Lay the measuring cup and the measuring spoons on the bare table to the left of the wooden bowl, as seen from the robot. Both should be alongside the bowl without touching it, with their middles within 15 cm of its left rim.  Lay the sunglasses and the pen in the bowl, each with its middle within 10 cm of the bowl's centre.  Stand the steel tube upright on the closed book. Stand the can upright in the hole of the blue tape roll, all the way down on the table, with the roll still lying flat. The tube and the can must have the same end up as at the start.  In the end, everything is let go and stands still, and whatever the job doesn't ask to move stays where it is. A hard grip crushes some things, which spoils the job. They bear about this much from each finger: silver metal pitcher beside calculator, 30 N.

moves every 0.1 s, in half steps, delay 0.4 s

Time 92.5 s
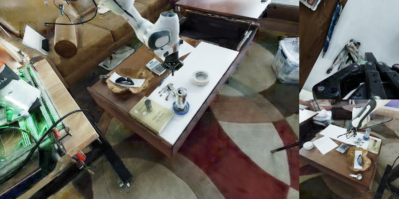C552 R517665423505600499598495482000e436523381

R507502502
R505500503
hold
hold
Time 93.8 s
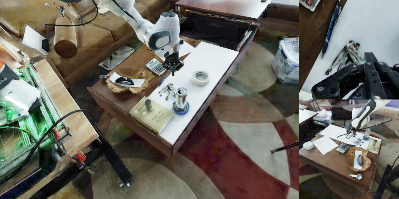C552 R517666423505600499598495482007e436525382

R489544499507502504540
R495538503507500502535
R500530506506500500526
R500526508506498500518
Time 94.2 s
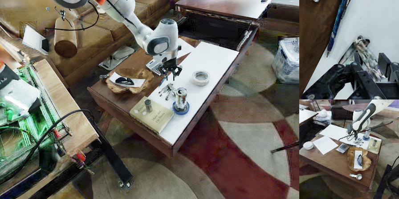C552 R513672420502600497598497481037e435528381

R500522508506498500509
R502520508
R502520508
R504520507
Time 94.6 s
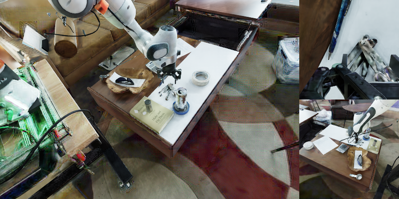C552 R511679419501600498598499480075e435533380

R502522508
R501518506
R501512506
R501506506
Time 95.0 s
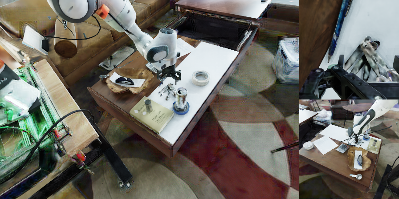C552 R511682419501600498598499480080e435536380

R502500508
R502498508
R501498506
hold
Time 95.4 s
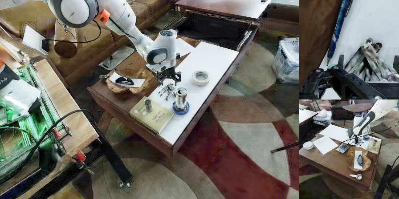C552 R511685419501600498598498480080e434539379

hold
hold
hold
hold
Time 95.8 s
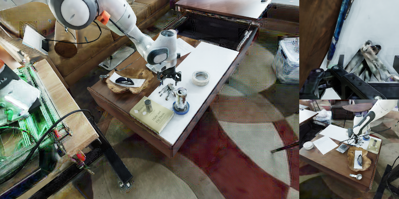C552 R511684420501600500598499480080e434540378

hold
hold
hold
R500506500
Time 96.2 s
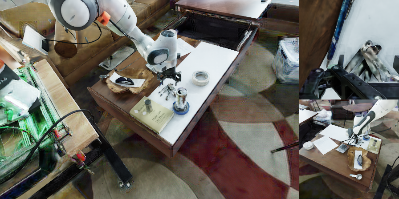C552 R511685420500600501598500481080e435540378

R500512500
R500516500
R502520500
R502522500
R504518499
R504516499
R504514499
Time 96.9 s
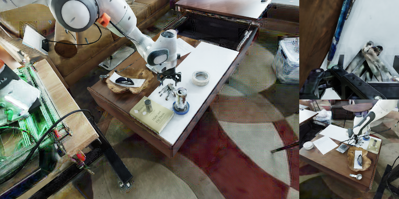C552 R511686420500600501598500481080e434541378

R504512499
R506510499
R506508499
R503510497
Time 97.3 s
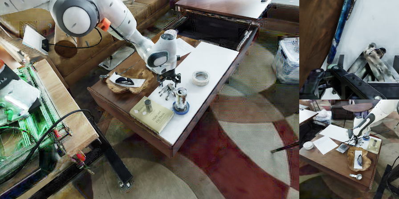C552 R510688420500600501598500481080e433545377

R503512497
R501512496
R500500500
R500500500
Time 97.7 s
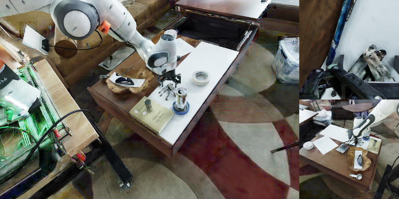C552 R511689420500600501598500481080e433547377

hold
hold
R497498497
R495494495
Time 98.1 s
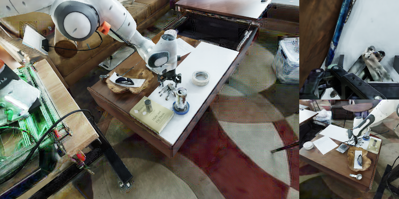C552 R511689420500600501598500481080e432547376

R495492495498500500493
R495490495498500500493
R493490496498500500488
R490492494496500501493
R490492494498500500486
R487488491496500501492
R500500500500500500500
R500500500500500500507
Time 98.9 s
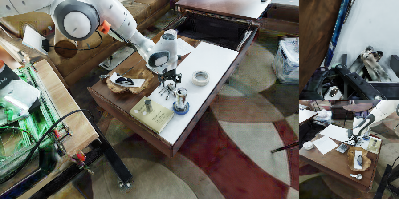C552 R512688421500600501598500481069e433547377

R500500500500500500506
hold
hold
hold
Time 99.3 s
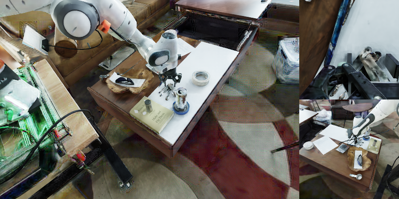C552 R512688421500600501598500481058e433547377

hold
R497498497
R495496495498500500500
R492496492
R489496490
R489496490
R491496490
R492494492
R492494492
R492494492
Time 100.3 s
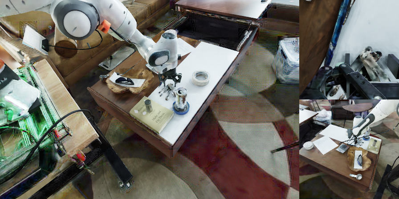C552 R512688421500600501598500481063e433547377

R492494492
R492494492
R492496492
R489498490
R490502492
R492504494
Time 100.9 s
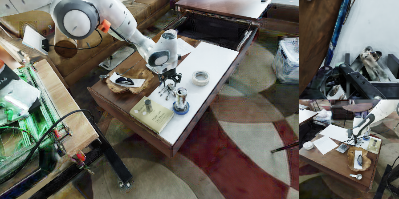C552 R512688421501600501598500481063e433546377

R497504497
hold
hold
hold
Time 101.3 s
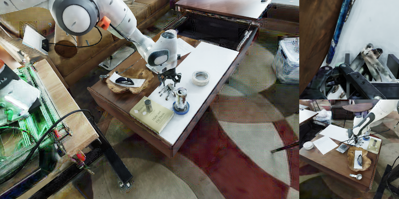C552 R511687420500600501598500481063e434543377

hold
hold
hold
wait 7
R498504500
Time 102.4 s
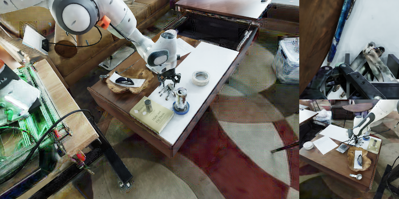C552 R510687420500600500598500481063e434543377

R498504500
R498492499
R500480498
R500478494500488500500
R503476489498476500500
R502478483498462500500
R501484477499454502500
R501486473499450502500
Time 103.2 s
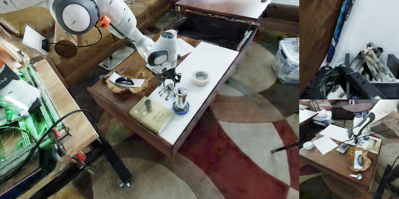C552 R511686420500600500598500482063e434543377

R500488473499448502500
R499490478501448504475
R496490483501446504475
R496490484501446504478
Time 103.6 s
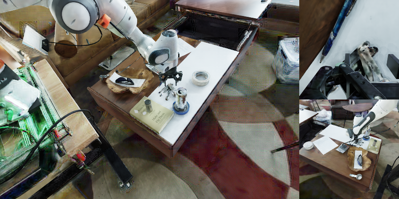C552 R513685419501600500600499498063e434542377

R496490484501446504487
R493490489501462504500
R492490494503476503500
R489490497503488503500
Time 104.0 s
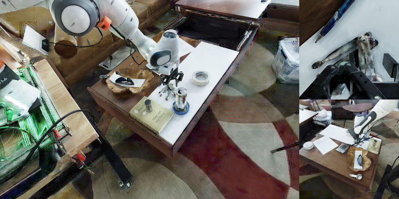C552 R515685416502600499597499524047e435542375

R487490499503492503500
R488490501501496504500
R488490501
R489490499
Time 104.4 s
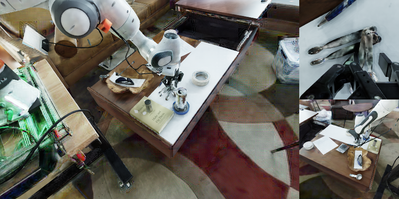C552 R516685414501600499592499540038e436542373

R488492495
R490496494
R492500494
R495502497
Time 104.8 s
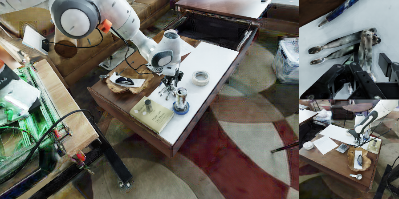C552 R516685415501600500591499542038e437542373

R498504499
hold
hold
R504502501
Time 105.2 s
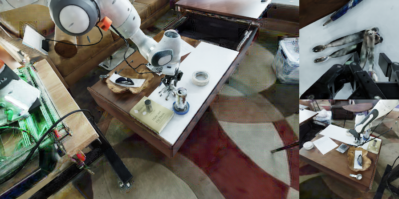C552 R514683414499600500591501542038e438539372

R504502501
hold
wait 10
R500504500
R500504500
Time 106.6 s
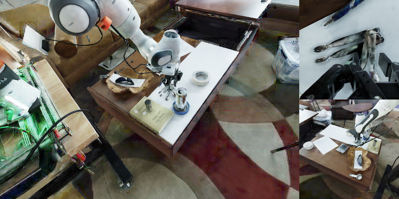C552 R514683414499600500591501542038e438539372

hold
hold
hold
hold
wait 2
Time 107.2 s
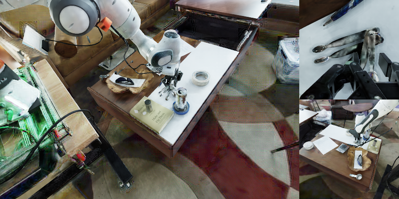C552 R514684414500600500591500542038e438539372

R498502500
R498506500
R498508499
R498510499
R500508498
R500508500
R500506500
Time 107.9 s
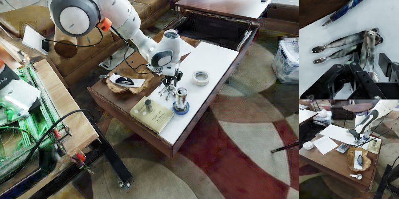C552 R514684414500600500591500542038e438540372

R500506500
R500506498
R500506498
R500506498
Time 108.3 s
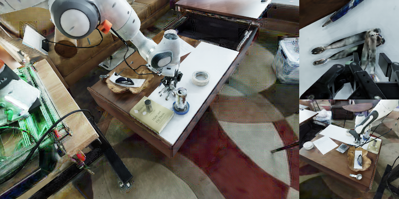C552 R514685414500600500591500542038e437542372

R498506499
R496506499
R496506499
R500500500
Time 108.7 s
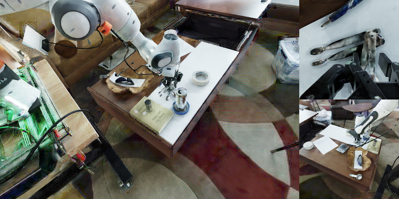C552 R515686414500600500591500542038e437543372

hold
hold
hold
hold
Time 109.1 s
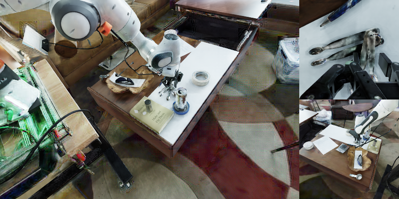C552 R515686414500600500591500542038e437543372

hold
hold
R500498500
hold
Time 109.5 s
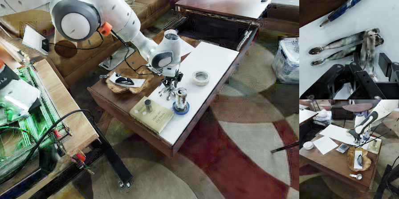C552 R515686414500600500591500542038e437543372

hold
R500498500501500498494
R500498500501500498494
hold
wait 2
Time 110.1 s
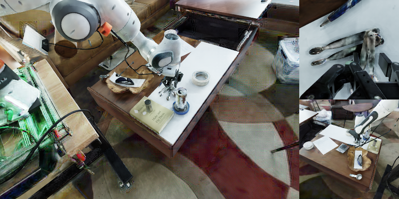C552 R515686414500600500591500542038e436543372

hold
R496498499
R494498500
R493498498
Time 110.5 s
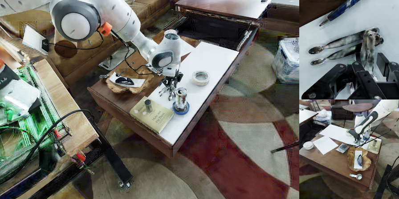C552 R515686414500600500591500543032e436543372

R493498498
R493498498499500502494
R493498498499500502494
R496498499
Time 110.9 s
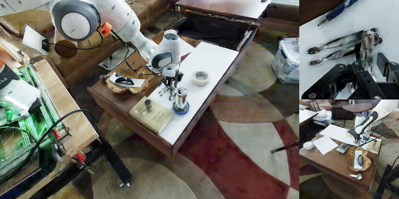C552 R516686415502600500590498543032e437543372

hold
hold
hold
hold
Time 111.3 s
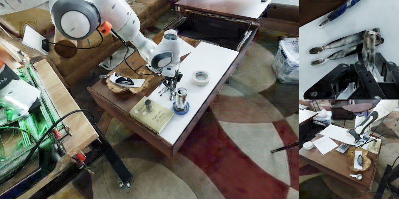C552 R515686414501600500590499543026e437542372

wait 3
R500498500500500502495
R502498500500500502495
hold
hold
R504498501
R504498501
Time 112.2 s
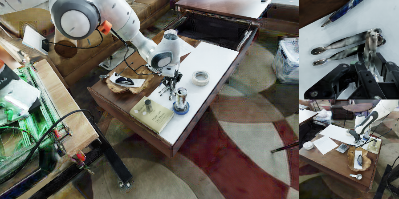C552 R514686414501600500590500543025e437542372

R504500501
R504500501
R504500501
R504500501
R502502501502500500479
R500502502502500500479
R499504502500500500481
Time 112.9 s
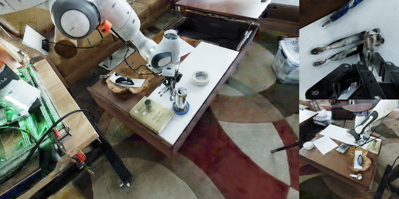C552 R514685414500600500591500542021e437542372

R499504504500500500487
R499504504500500500487
R499504504500500500487
R500504502
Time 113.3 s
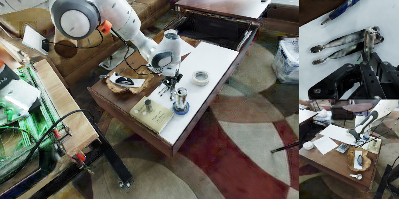C552 R515685414500600500590500543013e437542372

hold
hold
hold
hold
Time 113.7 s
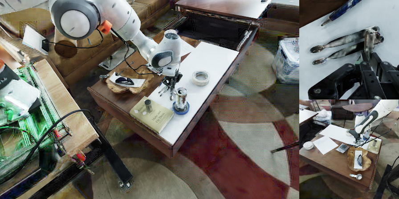C552 R515685414500600500590500543013e437542372

hold
hold
hold
hold
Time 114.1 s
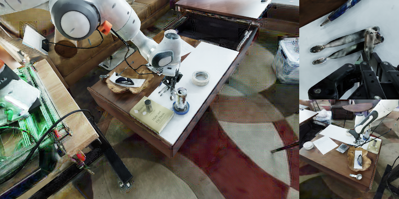C552 R515685415500600500591500543013e437542372

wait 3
R498484499
R498466499
R498436499
R498404499
R495380497
R490366494
R485392489
R479424483
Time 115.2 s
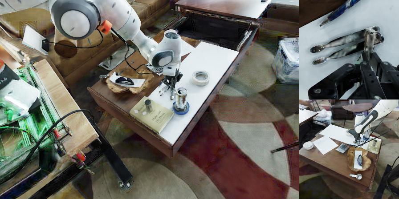C552 R516684415500600500590500543013e437540372

R474452480
R476470479
R481476482
R488476484
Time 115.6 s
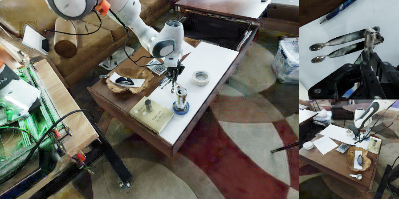C552 R518671417501600501590499543013e440529373

R488476484
R482484484
R473496484
R469510485
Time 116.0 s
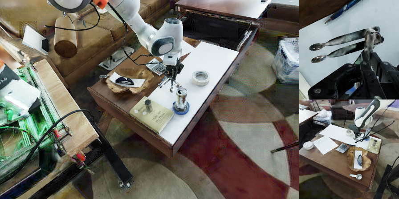C552 R517669416501600501590499544013e440524373

R474518488
R484516494
R496510499
R505504503
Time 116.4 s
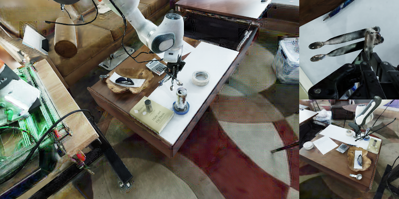C552 R518664416502600501590498543013e441520373

R509502504
R509502504
R507502504
R507502504
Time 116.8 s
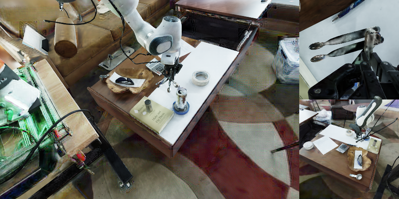C552 R514666414499600500591501542013e441519373

R507502504
R507502502
R504504501
R502506500
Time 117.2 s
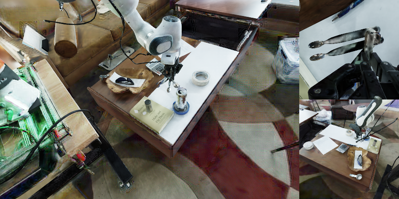C552 R514666414499600500591501542013e441519373

R500506500
R500506500
R500506500
hold
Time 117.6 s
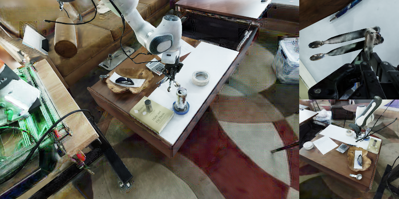C552 R515665415500600500590500543013e440519373

hold
hold
hold
hold
